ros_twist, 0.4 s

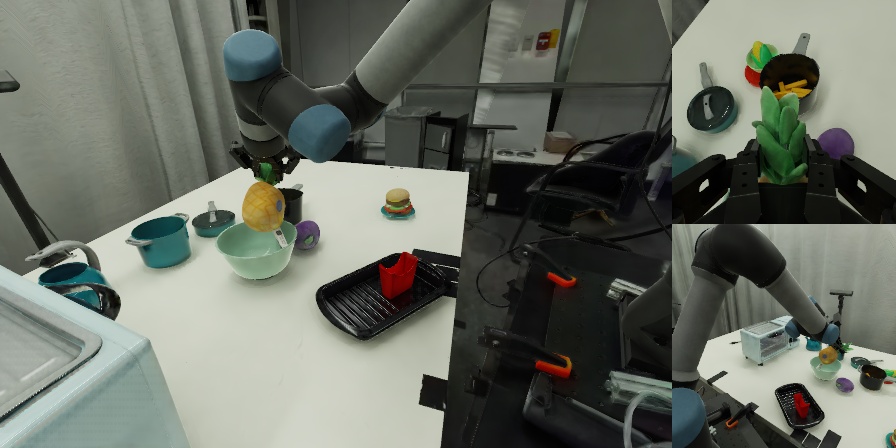R 697 45 200, 47 -42 -78, -80 -58 -17, 32. Camera 187 495 421, 53 -71 -46, -81 -59 -4

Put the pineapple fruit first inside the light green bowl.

twist: {linear: {x: 0.036, y: 0.067, z: 0.001}, angular: {x: -0.34, y: 0.07, z: 0.42}}
gripper: {position: 0.000}
